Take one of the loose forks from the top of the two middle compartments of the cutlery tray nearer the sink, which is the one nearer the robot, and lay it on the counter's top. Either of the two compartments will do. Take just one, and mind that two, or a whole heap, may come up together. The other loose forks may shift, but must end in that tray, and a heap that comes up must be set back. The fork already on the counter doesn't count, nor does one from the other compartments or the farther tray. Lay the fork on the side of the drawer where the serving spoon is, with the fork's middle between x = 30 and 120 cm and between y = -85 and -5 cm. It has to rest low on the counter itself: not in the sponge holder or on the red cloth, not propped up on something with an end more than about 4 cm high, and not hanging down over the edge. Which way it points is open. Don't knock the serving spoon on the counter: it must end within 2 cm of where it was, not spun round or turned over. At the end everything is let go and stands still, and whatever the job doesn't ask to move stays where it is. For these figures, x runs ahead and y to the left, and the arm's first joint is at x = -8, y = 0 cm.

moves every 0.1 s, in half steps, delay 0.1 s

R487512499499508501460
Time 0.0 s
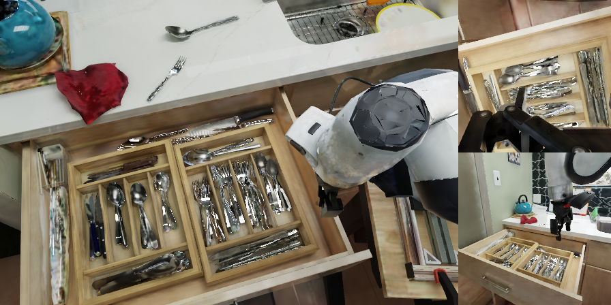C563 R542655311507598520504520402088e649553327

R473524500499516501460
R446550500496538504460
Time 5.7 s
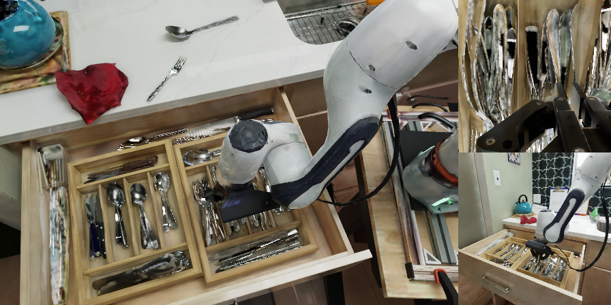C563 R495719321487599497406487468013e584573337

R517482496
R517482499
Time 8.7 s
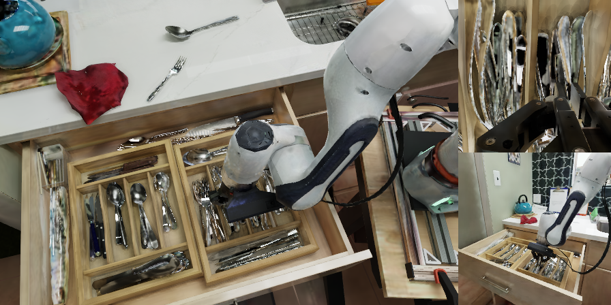C563 R498721321486599494406485468013e583573338

hold
hold
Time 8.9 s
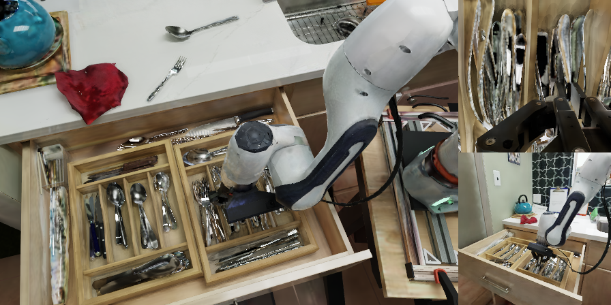C563 R497722321486599495407485467013e583574338

hold
hold
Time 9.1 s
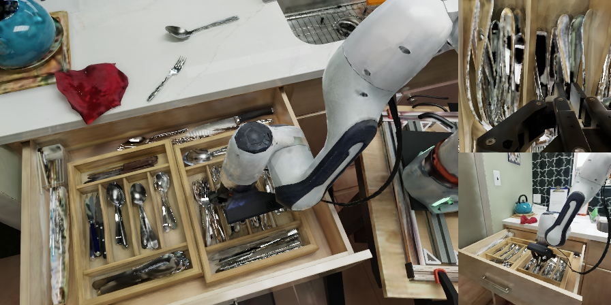C563 R497722321486599495407485467013e583574338

hold
R503500500500500500487
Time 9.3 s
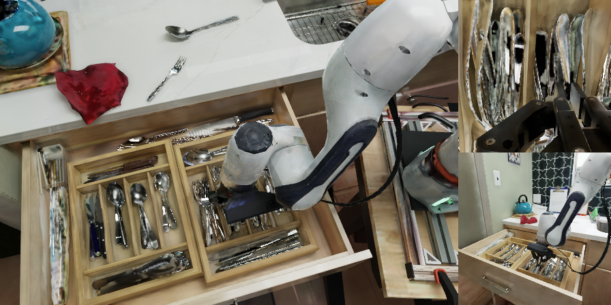C563 R497722321486599495407485467013e583574338

R503498500500500500487
R503498500500500500490
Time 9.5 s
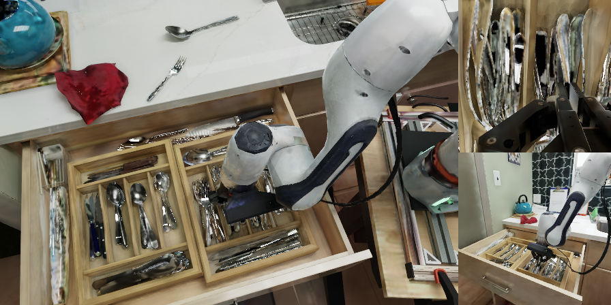C563 R497722321486599495407485467005e583574338

R503500500500500497495
R503494500500500497495
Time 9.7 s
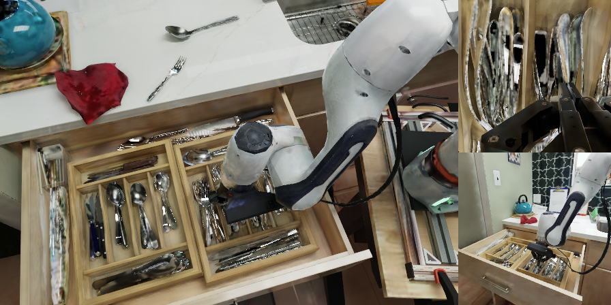C563 R497722321486599495407485467005e583574338

R504488501500500497495
R510480501
R514470502
R521454503
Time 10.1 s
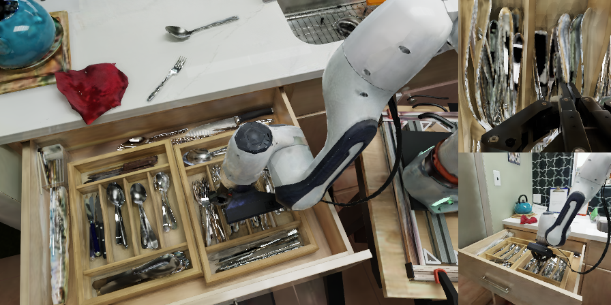C563 R497721321486599495407485467005e583574338

R529438504
R530422509
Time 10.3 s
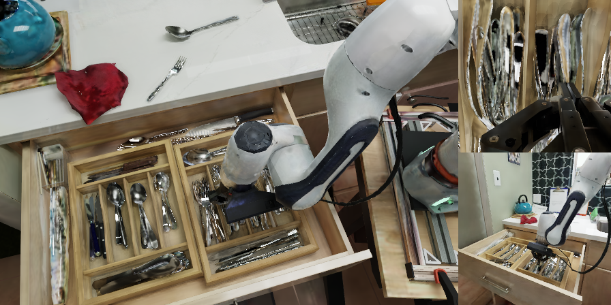C563 R497720321486599496407486467005e584572337

R532410513
R529410516
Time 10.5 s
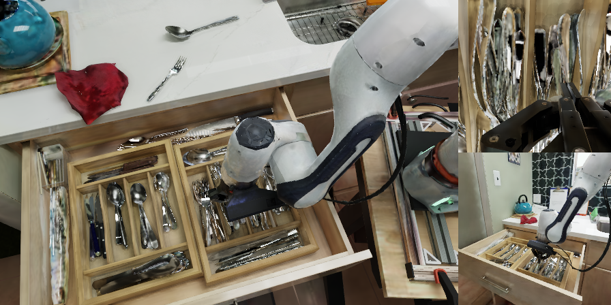C563 R498716322486599496406486468005e587570338

R525416517
R523438513
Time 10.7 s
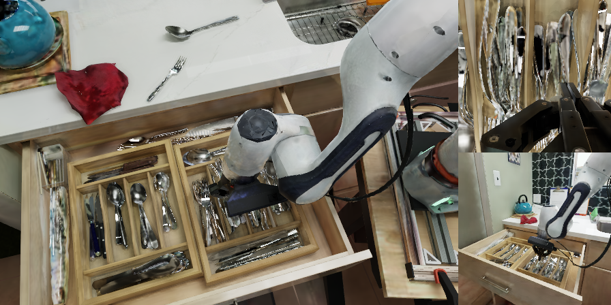C563 R498709323486599496406485469005e591567338

R523462507
R526480502
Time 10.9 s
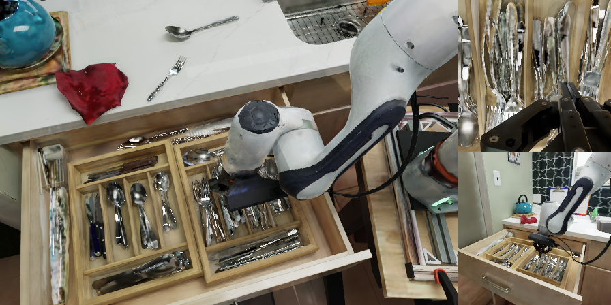C563 R498706324485599497406485468005e594565337

R523488499
R521490498
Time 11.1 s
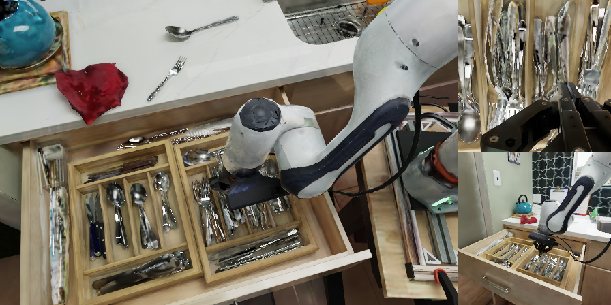C563 R498706324486599497406485468005e594565337

R518488498
R516488501
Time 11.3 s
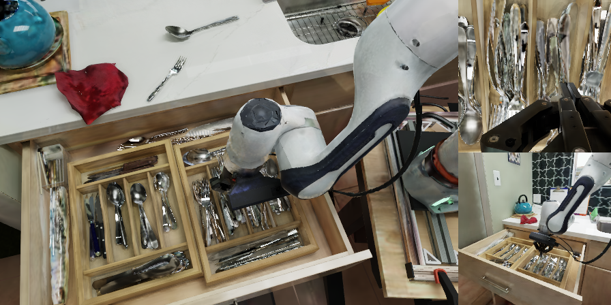C563 R500706324487599496406486468005e595565338

R511488502
R507492501
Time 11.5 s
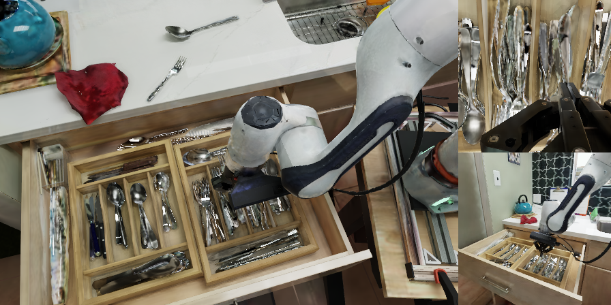C563 R501705324487599495406486467005e596564338

R503496500
hold
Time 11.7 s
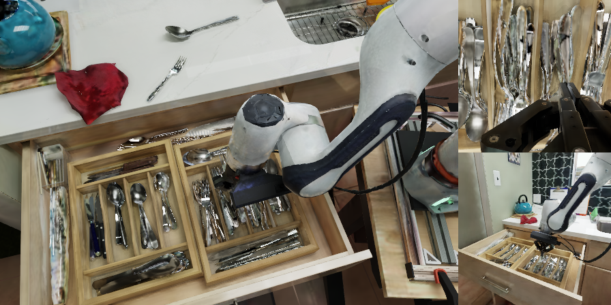C563 R501704324487599495407486467005e596563338

R499504499
R497504500
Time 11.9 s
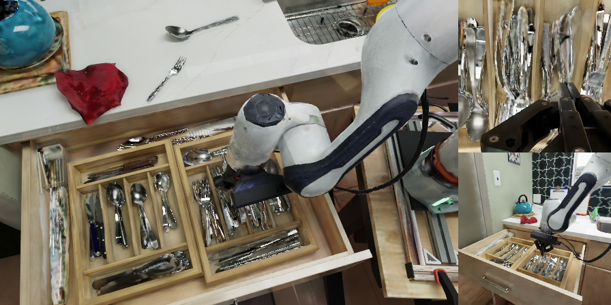C563 R501704324487599495407486467005e597563338

R497504500
R496504499
R496504499
R496504499
R496504499
R496504499
R498486509
R499466516
R503428532
R506392546
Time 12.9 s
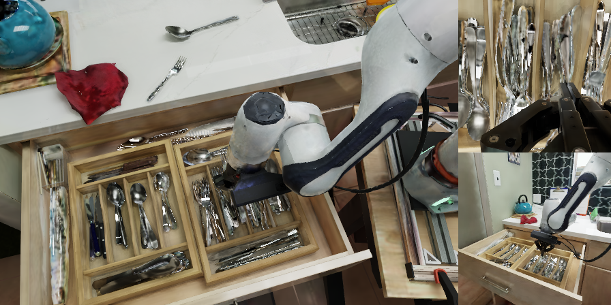C563 R501702326487599495406486468005e599562338

R513356560
R519332569
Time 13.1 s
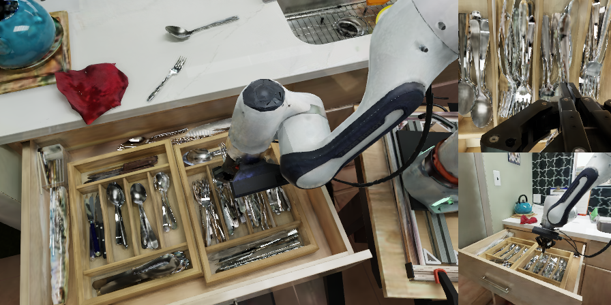C563 R501694330488599494406486468005e604560337

R528330585
R533338598
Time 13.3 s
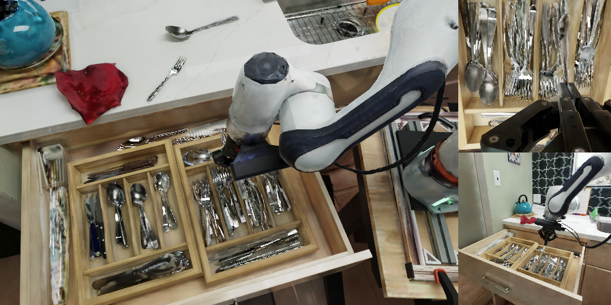C563 R502682335487599495406486468005e612557336

R538370624
R541400645
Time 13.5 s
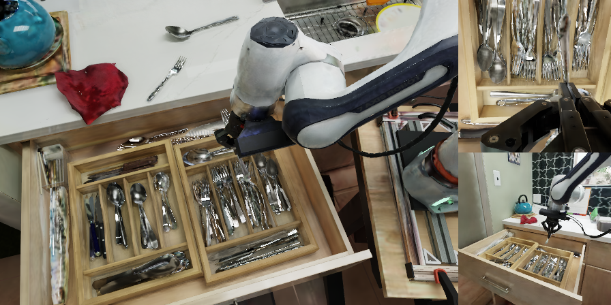C563 R504670343487599495406486468005e619554334

R543442664
R542470671
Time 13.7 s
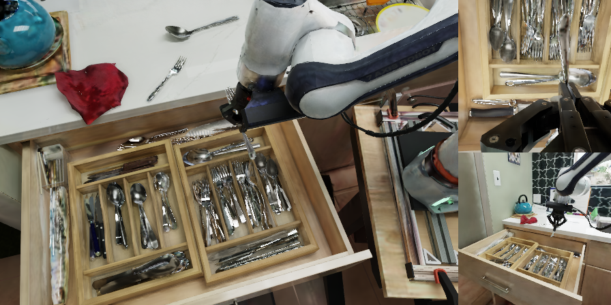C563 R506666352487599496406486467005e623553334

R540488672
R536494671
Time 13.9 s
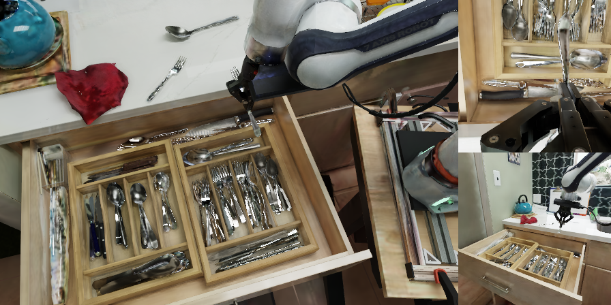C563 R511663369487599496406486468005e625553336

R532496670
R528498671
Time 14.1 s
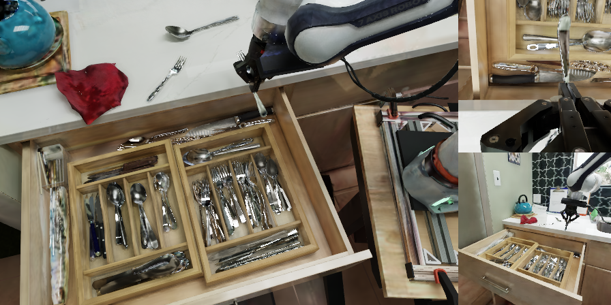C563 R515663382487599496406486468005e624553338

R525500672
R522500675
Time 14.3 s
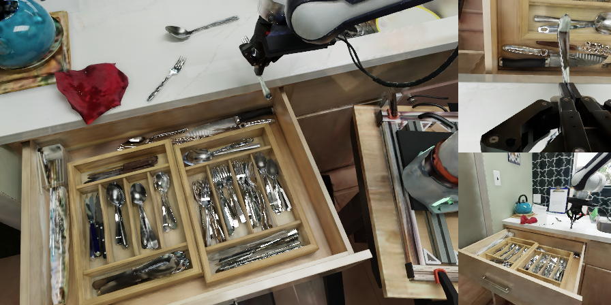C563 R517663392487599496406486468005e624553340

R519510663
R515518652
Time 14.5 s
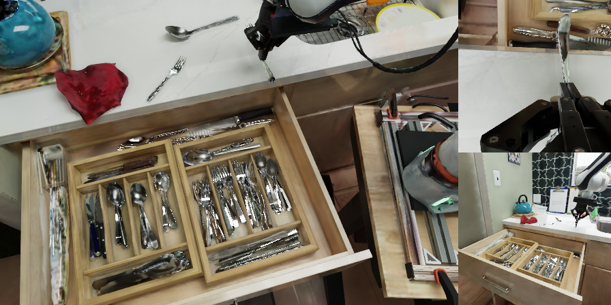C563 R521663407486599496406486468005e621554345

R508536621
R503548598
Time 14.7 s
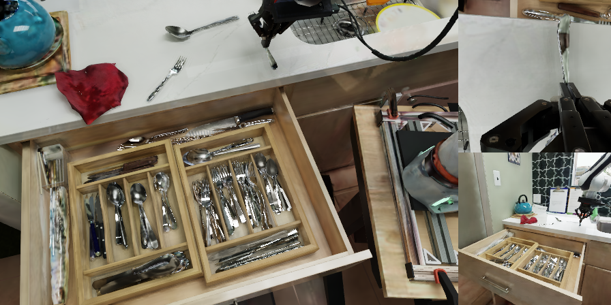C563 R523665418486599496406486468005e618556348

R496552567
R491550549
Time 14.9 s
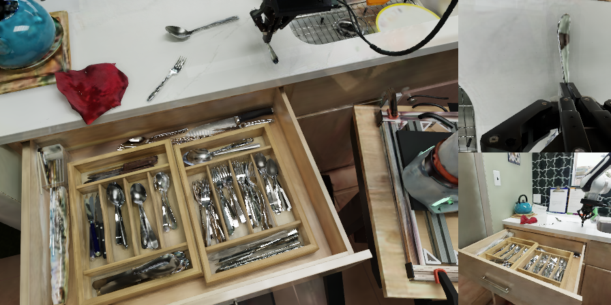C563 R524668422487599495406486468005e616557351

R489542536
R490532529
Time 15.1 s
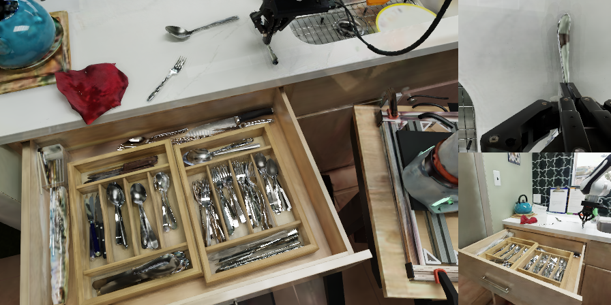C563 R524672424488599494406487467005e613558354

R491522524
R491514524
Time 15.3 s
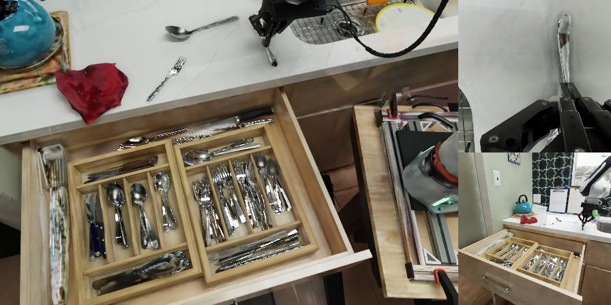C563 R524675425488599494406487467005e612559354

R491506522
R492506520
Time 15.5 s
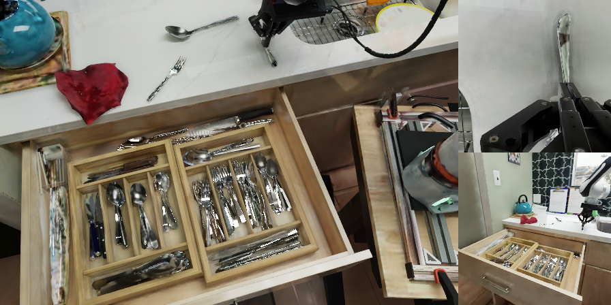C563 R524675425488599494406487467005e612559355

R492506520503500503517
R492506520503500503517
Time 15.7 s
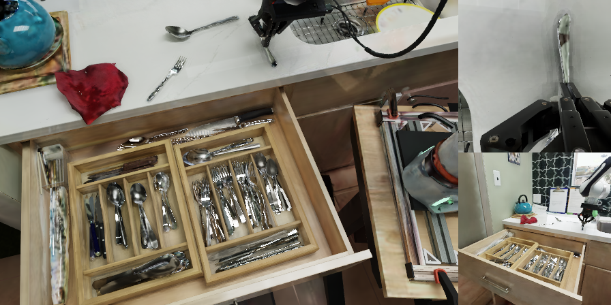C563 R524675425488599494407487467006e611559355

R492506520503500503516
R495504517503502503506
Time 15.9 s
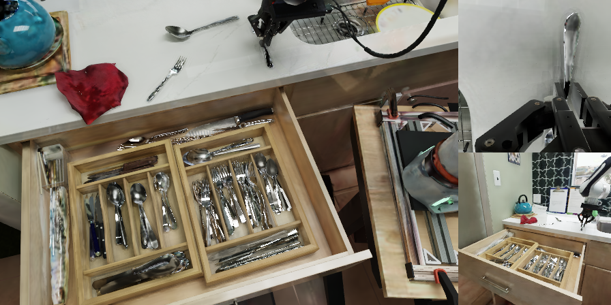C563 R523675426487599494407486467022e611559355

R496502510
R499500504
